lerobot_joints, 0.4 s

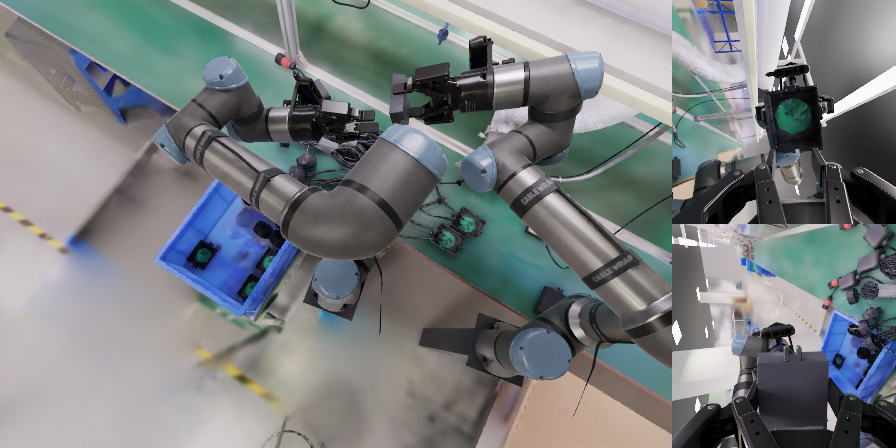R joints -39 -92 -100 -21 138 64, 335 248 673, -22 90 -37, 8 -36 -93, 73. L joints -18 -89 -105 -183 61 105, 286 288 653, 19 -94 27, -17 23 96, 44. Camera -112 215 1239, 28 11 -96, 35 -94 0
{"right_j1.pos": -39.3, "right_j2.pos": -92.0, "right_j3.pos": -100.1, "right_j4.pos": -21.3, "right_j5.pos": 138.0, "right_j6.pos": 64.1, "right_grip.pos": 84, "left_j1.pos": -18.3, "left_j2.pos": -88.9, "left_j3.pos": -105.4, "left_j4.pos": -183.4, "left_j5.pos": 61.3, "left_j6.pos": 105.1, "left_grip.pos": 50}

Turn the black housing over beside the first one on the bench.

{"right_j1.pos": -39.3, "right_j2.pos": -92.0, "right_j3.pos": -100.1, "right_j4.pos": -21.3, "right_j5.pos": 138.0, "right_j6.pos": 64.1, "right_grip.pos": 38, "left_j1.pos": -9.8, "left_j2.pos": -93.4, "left_j3.pos": -106.8, "left_j4.pos": -156.8, "left_j5.pos": 70.6, "left_j6.pos": 107.7, "left_grip.pos": 50}
